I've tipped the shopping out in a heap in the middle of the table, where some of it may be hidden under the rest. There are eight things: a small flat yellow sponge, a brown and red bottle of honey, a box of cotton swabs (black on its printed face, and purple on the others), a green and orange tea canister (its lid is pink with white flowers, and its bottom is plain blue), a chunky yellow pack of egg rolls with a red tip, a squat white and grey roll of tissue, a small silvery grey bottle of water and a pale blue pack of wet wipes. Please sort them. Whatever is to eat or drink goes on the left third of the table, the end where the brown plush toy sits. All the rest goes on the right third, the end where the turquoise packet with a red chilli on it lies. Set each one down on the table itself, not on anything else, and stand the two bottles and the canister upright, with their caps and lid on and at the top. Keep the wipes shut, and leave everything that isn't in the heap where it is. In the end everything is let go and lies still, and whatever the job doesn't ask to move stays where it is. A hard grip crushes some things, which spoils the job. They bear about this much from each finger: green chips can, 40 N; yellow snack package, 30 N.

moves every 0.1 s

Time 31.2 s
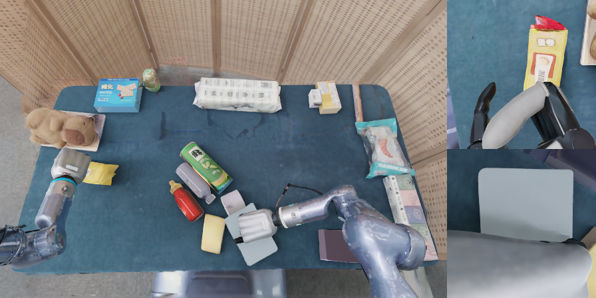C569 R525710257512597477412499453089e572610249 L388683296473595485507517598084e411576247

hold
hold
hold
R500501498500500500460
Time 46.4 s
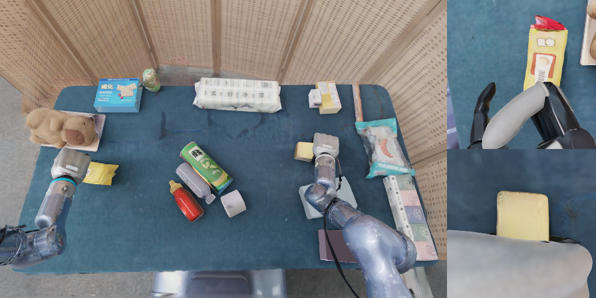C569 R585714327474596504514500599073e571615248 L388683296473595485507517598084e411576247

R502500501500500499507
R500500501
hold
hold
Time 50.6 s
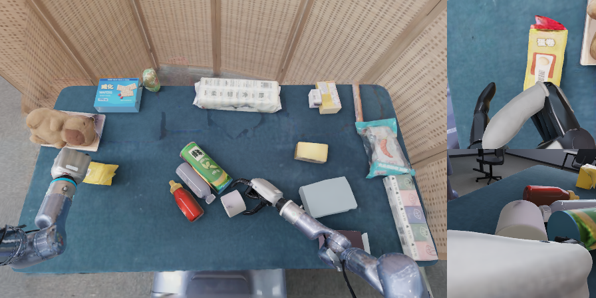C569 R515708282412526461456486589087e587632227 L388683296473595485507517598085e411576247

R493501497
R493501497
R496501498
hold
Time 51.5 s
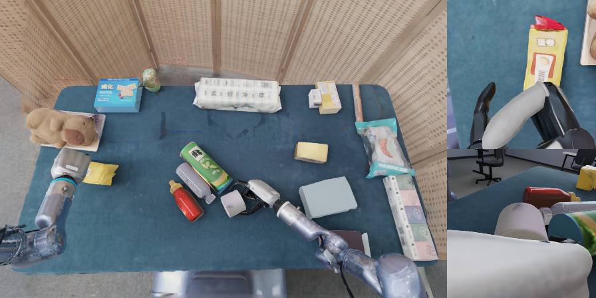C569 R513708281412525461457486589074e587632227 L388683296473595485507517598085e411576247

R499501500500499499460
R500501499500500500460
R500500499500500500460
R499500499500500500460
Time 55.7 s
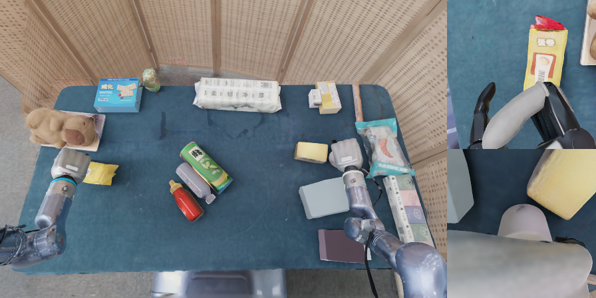C569 R610708321524597509467500594087e592619232 L388683296473595485507517598085e411576247

hold
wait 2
R498488499 L513502497501505494500
R495477498 L527504495502509489500
R490467500 L541506492502515485500
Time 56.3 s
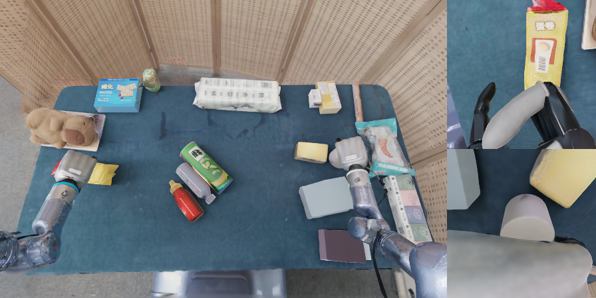C569 R611701320526596508467501595087e595613233 L395684294483598489517514598085e407576244

R485467499 L550507491502518481500
R488465499 L554508489502519479500
R490464499 L554508489503520479500
R493471500 L555509489503520480500
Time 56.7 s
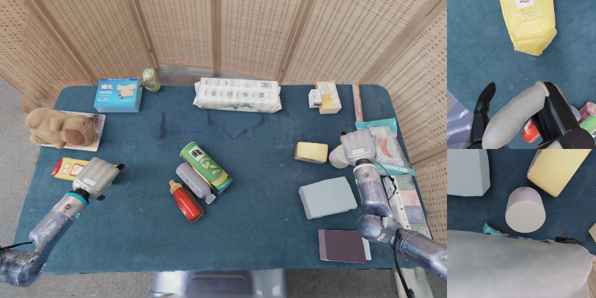C569 R609688320525596508467500595087e599600233 L414687291508599493540503592085e399580239

R493480500 L556509489503520480500
R495492499 L557509490503521479500
R496497501 L556509489504521479500
R497500501 L556509488504520479500
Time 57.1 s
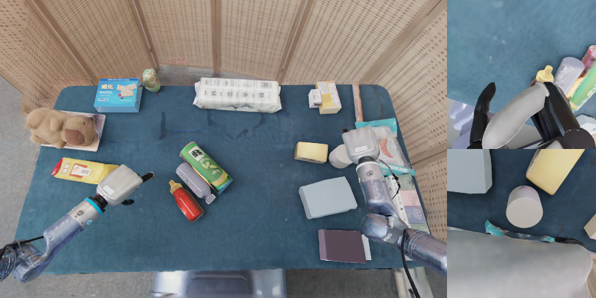C569 R608683320525597509467500594087e599595233 L440691287539592490563481575085e398596238

R498499501 L557509488504520479500
L551513489503517482500
R498500501 L547517489503514486500
L532518492502507492500
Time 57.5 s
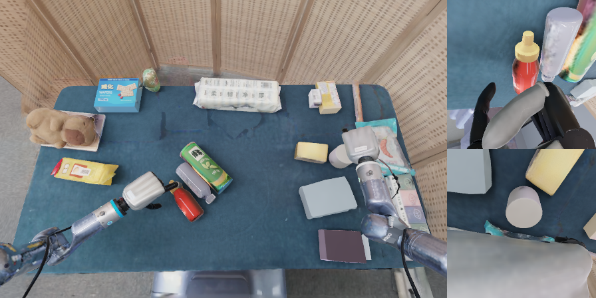C569 R607683320524597509467500594087e599595233 L460697283556581483571463559085e404616237

L520516494501503497500
L507508498
L502502500
hold
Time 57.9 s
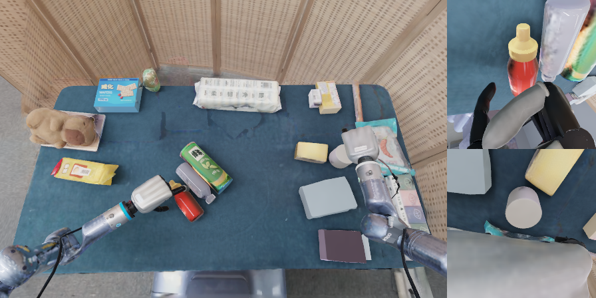C569 R607683320524597509467500594087e599595233 L463700282557580483572462558085e407621236

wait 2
L501502500
L503505500
L504505499
L503505499
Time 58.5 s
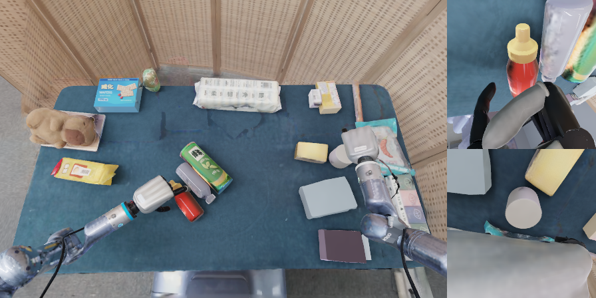C569 R607683320524597509467500594087e599595233 L464701282557580483572461558085e407622236

L503506499
L503506499
L503505499
L503505499
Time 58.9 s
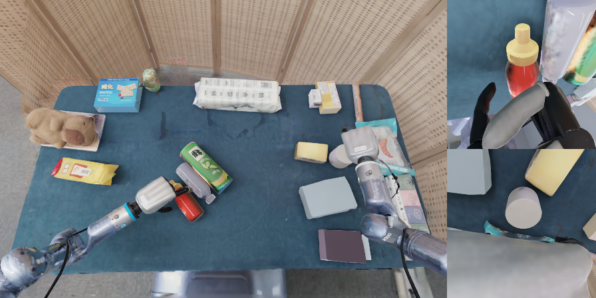C569 R607683320524597509467500594087e599595233 L466703281557580483572461558085e409624235

L503505499
L503506499
L503506499
L503505499
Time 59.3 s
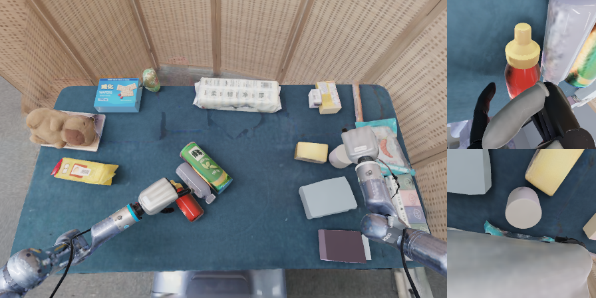C569 R607683320524597509467500594087e599595233 L467705281557580483572461558085e410626235

L503505499
L503506499
L503505498
L503505499
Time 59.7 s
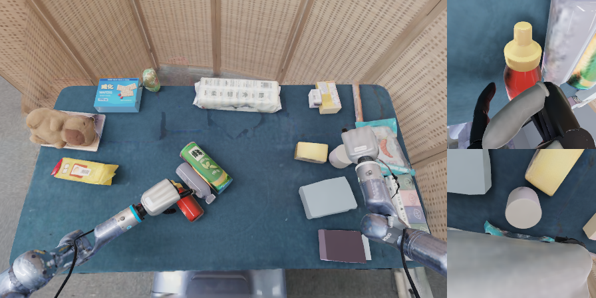C569 R607683320524597509467500594087e599595233 L468707281557580483572461558085e411628234

L504506499
L503505499
L501503499
hold
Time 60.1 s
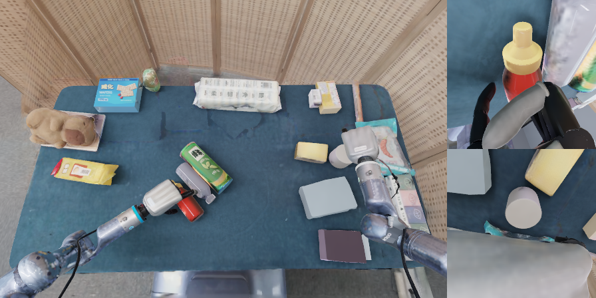C569 R607683320524597509467500594087e599595233 L469709281557580483572461558085e412629233

hold
hold
hold
L500501499499500499460
L500501498498500499460
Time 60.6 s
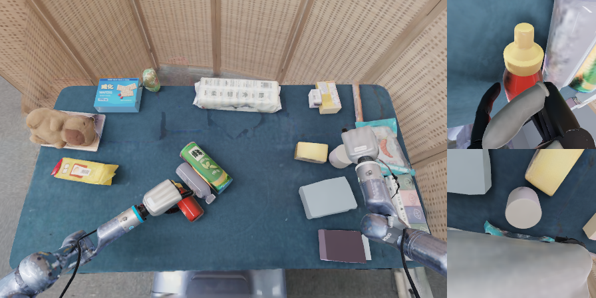C569 R607683320524597509467500594087e599595233 L469709280558580482571462559061e412630233

L500500498499500500460
L500500499500500500460
L500500500500500500460
L500500500500500500460
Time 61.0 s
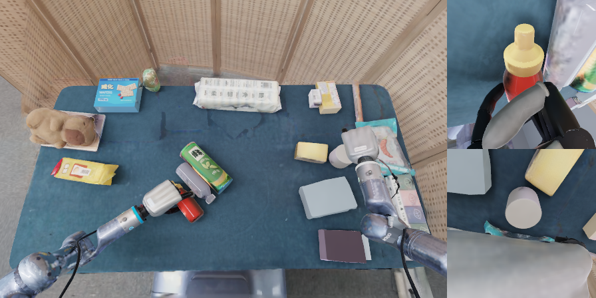C569 R607683320524597509467500594087e599595233 L469709280558580482571462559054e412629233

L500494500
L501489500
L501480502
L501473503
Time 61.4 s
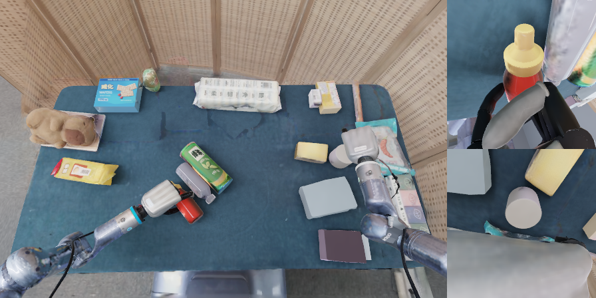C569 R607683320524597509467500594087e599595233 L469705279557580481572463559054e409624236

L500469503
L501469503
L501480503
L501492503
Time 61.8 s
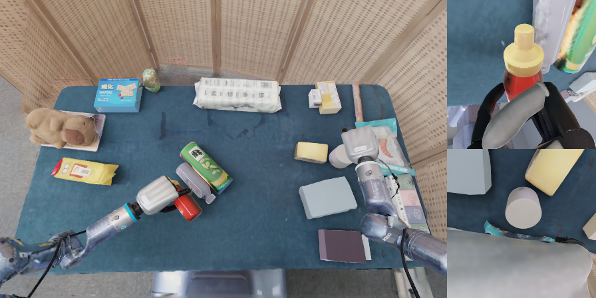C569 R607683320524597509467500594088e599595233 L469696280557580481571463559054e406615240

L501498501
L501498501
L501498501
L501498501
L501498501
L501498501
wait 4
L494499504504498505490
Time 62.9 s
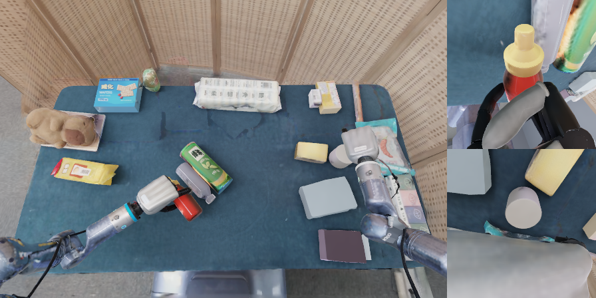C569 R607683320524597509467500594088e599595233 L469695280556581483572462559054e406614240

L488499508508497511490
L481498513511494517490
L477498516513493520490
L475498517514492520490
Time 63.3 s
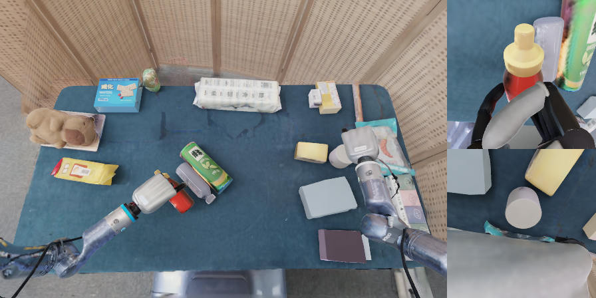C569 R607683320524597509467500594088e599595233 L461694286535594504576470557054e403608240

L474499517514492521490
L475499516514492521490
L474499516514492521490
L474499516514492521490
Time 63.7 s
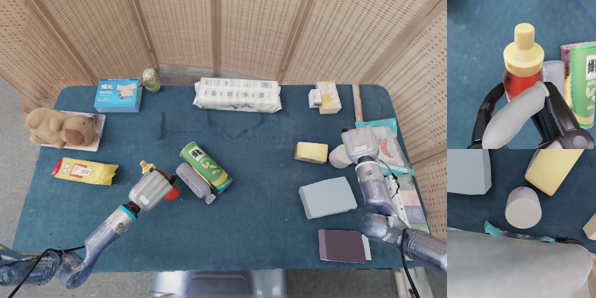C569 R607683320524597509467500594088e599595233 L450693294501596528578482559054e402607240

L475499516515491521490
L476498516515491520490
L476499515515492520490
L475498517516492521490
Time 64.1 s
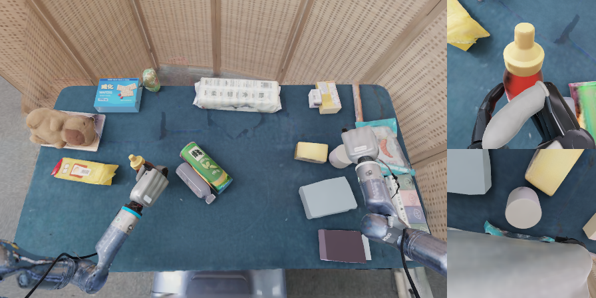C569 R607683320524597509467500594088e599595233 L440692301468582547576492565054e405615238

L474499517516492521490
L475501516515493520490e512531489
L476502515515493520490e515533487
L482513511511494516490
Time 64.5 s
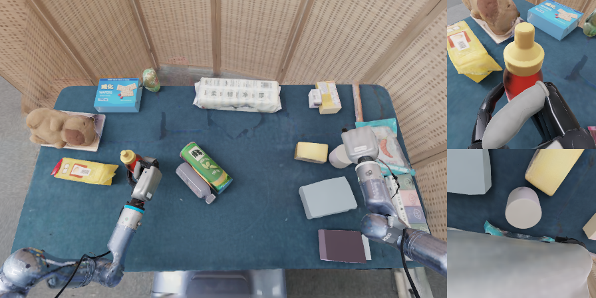C569 R607683320524597509467500594088e599595233 L430692308442558558570498571054e411627234

L488522508508496511490
L494523503504498506490
L498520499
L500511499499501501537
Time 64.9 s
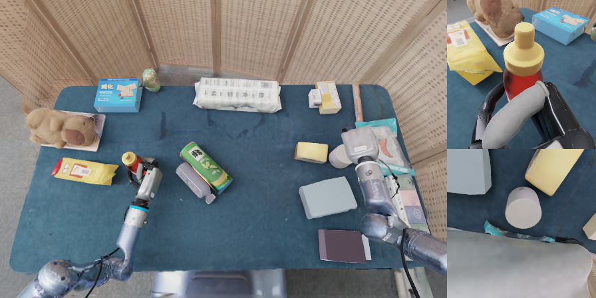C569 R607683320524597509467500594088e599595233 L428699309437550559568499573054e418637229

L500505499499501501537
L500503499499501501526
L501503499499500501507
L501504498
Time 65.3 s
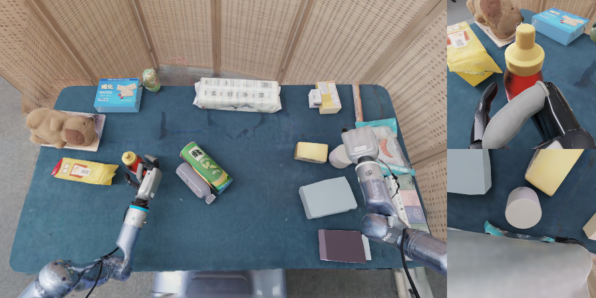C569 R607683320524597509467500594088e599595233 L428699309437549560568499573078e418637229

L501504498
L500503499
hold
hold
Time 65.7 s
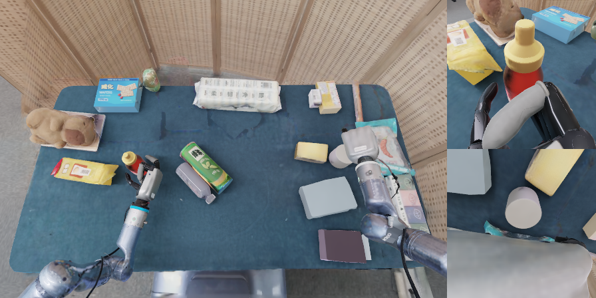C569 R607683320524597509467500594088e599595233 L428700309437550559568500573078e418637229

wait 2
L508491492
L516481484
L526471484498500496505
L529467487495499495505
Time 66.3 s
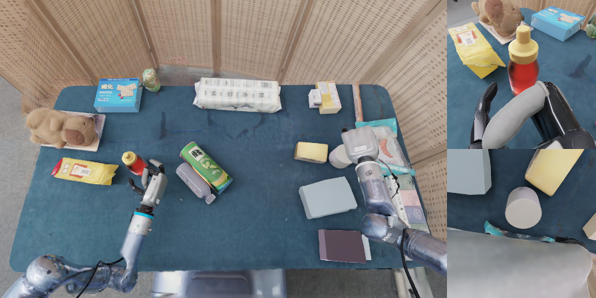C569 R607683320524597509467500594088e599595233 L436693303437552557568502573080e415631233

L535469500486497490512
L539474511478495485511
L543479517475494483510
L544487516474495483506
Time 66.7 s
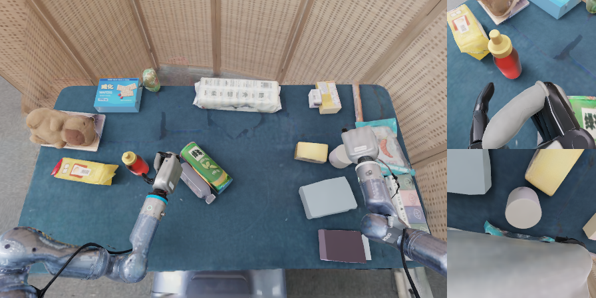C569 R607683320524597509467500594088e599595233 L451684307446577533564512576090e414613245

L544493515474495483505
L544495515474495484500
L545499514473495484500
L545500514474495483500
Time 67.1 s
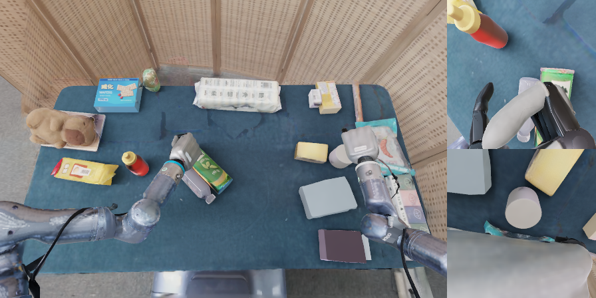C569 R607683320524597509467500594088e599595233 L467683313464593498562526574091e421595253

L546505513474495483500
L539512507475495486500
L532505507484496488500
L524509504486495490500
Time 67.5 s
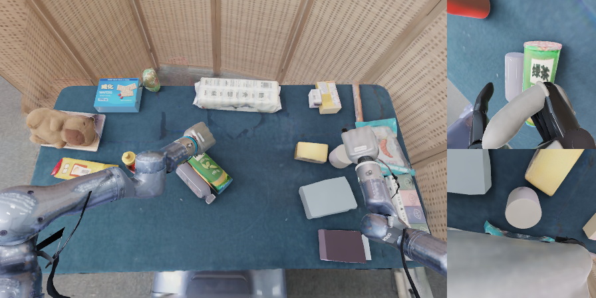C569 R607683320524597509467500594088e599595233 L477687317478593472563536569091e432586257

L524510505489496490500
L526519504487495490500
L525517502488494489500
L518520490489494490500e502533498
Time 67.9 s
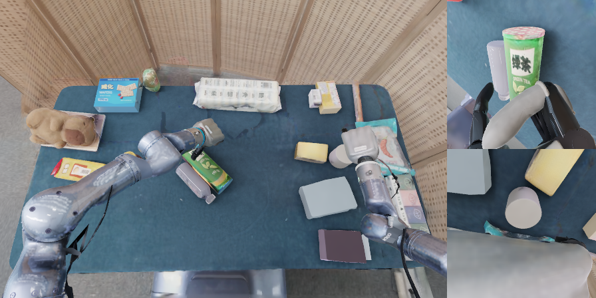C569 R607683320524597509467500594088e599595233 L486692319489591459565538566091e439596257

L506522486493497495500
L501513492
L501504497
hold
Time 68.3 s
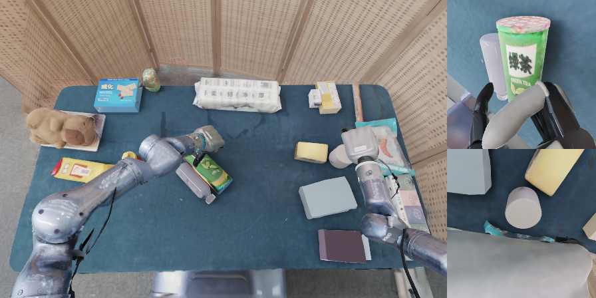C569 R607683320524597509467500594088e599595233 L487697316492589455565539565091e438601257

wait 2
L500506497
L500513494501499500500
L498519491
L497520490
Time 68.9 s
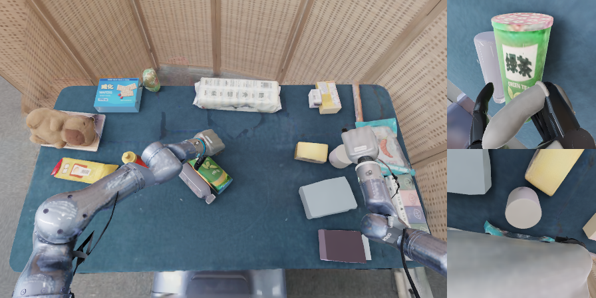C569 R607683320524597509467500594088e599595233 L487702314493589455565538566091e439602257

L498515493
L498511495
L499506497500500500460
L499503499500500501460
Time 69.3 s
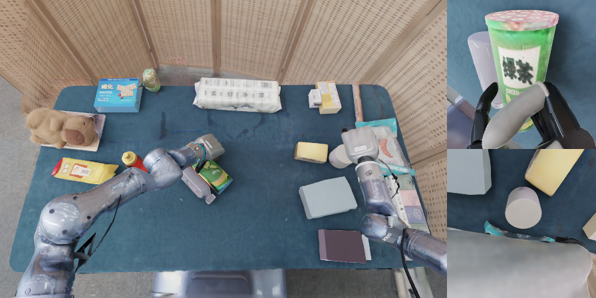C569 R607683320524597509467500594088e599595233 L487705312493589456565538566072e439603256

L499501499500500501460
L499501499500501501460
L498501499500501501460
L499501499500500500460
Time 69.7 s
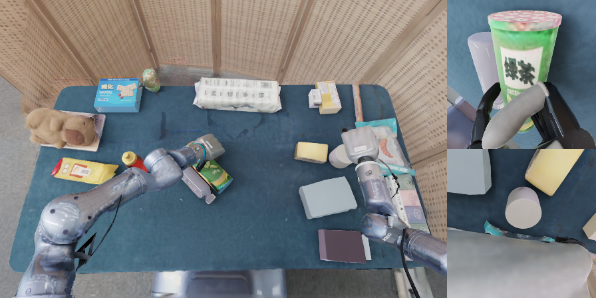C569 R607683320524597509467500594088e599595233 L487705313492589456565538566068e439603257

L499496499
L499491499
L500481501
L501474502
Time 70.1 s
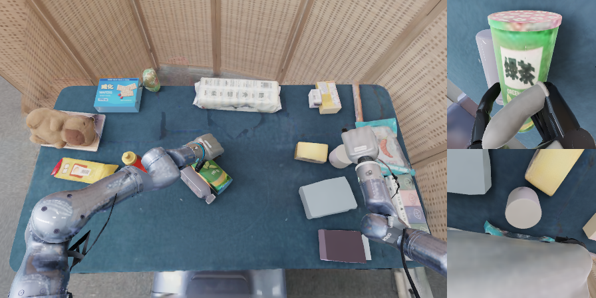C569 R607683320524597509467500594088e599595233 L486701312493589455564539566068e438598257

L501470503
L500470502e491481500
L500481501e493491500
L501493502
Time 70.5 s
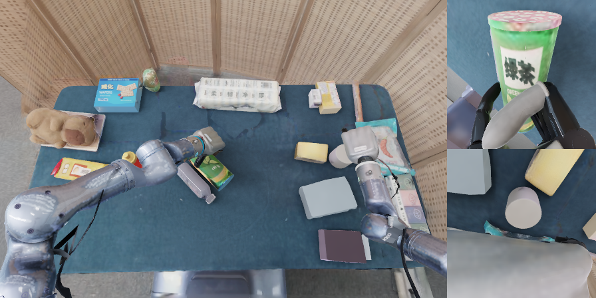C569 R607683320524597509467500594088e599595233 L487692312492589456565538566068e435592257

hold
hold
hold
hold
L495485506502500502490
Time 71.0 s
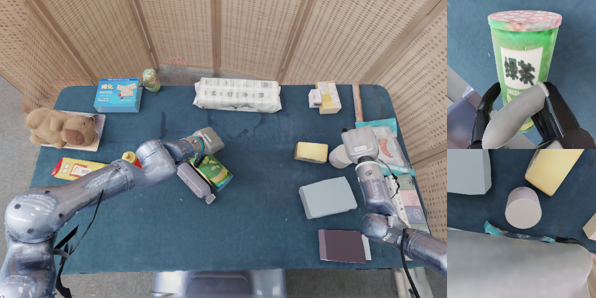C569 R607683320524597509467500594088e599595233 L486691312492589456564539566068e435591257

L489472512504500504490
L483457522507501506490
L480449524507501507490
L478444525507500507490
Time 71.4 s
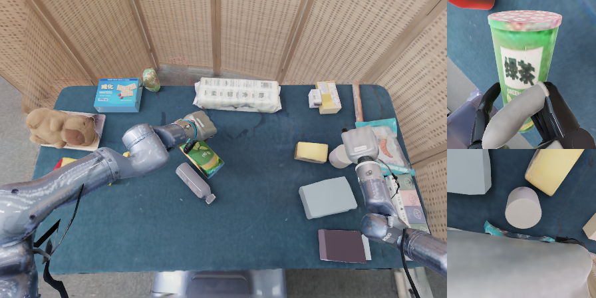C569 R607683320524597509467500594088e599595233 L478674320484592464562538569068e433581256

L479443525508499507490
L477444524508499508490
L476444523509500509490e493480493
L469447518511500511490e489477490
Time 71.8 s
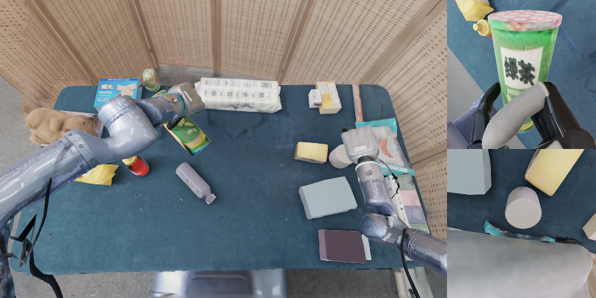C569 R607683320524597509467500594088e599595233 L469652330473593475557536574068e431570253

L461449514514500513490
L449460504516500517490
L444466497518501520490
L440479487520502522490
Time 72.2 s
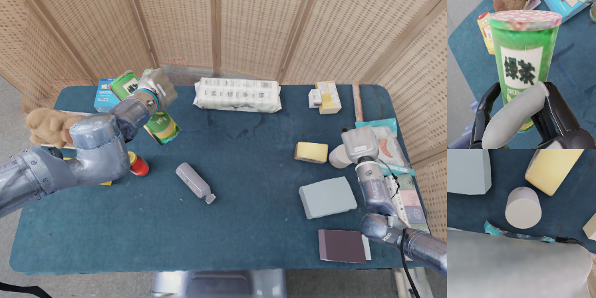C569 R607683320524597509467500594088e599595233 L450638329454589494548530582068e424559246

L438486481521502523490
L437497473520502524490
L437500470521501523490
L444509467519501520490
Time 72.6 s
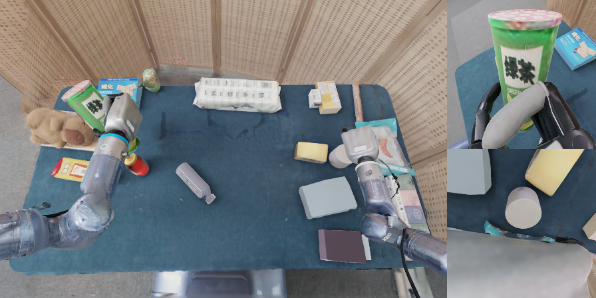C569 R607683320524597509467500594088e599595233 L426638318430570516541521589068e415564244

L451516464517501517490
L458524460515501514490
L462528458513500512490
L469535455511500510490
